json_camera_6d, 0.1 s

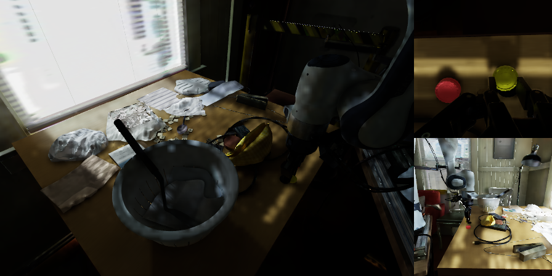R 250 110 635, 3 77 64, -68 49 -55, 29. Camera 520, 0 -76 -65
{"arm": {"position": [0.250, 0.110, 0.635], "rotation": [0.732, 0.421, -0.535, -0.680, 0.487, -0.548], "gripper": 0.029}}

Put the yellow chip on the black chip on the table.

{"arm": {"position": [0.244, 0.106, 0.634], "rotation": [0.739, 0.436, -0.514, -0.674, 0.477, -0.565], "gripper": 0.000}}
